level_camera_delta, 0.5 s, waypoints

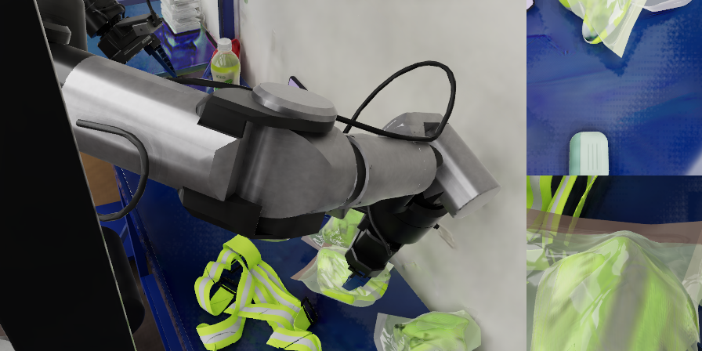R 143 686 547, -30 94 16, 47 0 88, 63. L -218 613 978, 64 72 -27, -40 0 -92, 101. Camera 789, 0 66 75, 100 0 0

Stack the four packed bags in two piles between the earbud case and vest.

R438491600507433498459 L500500500
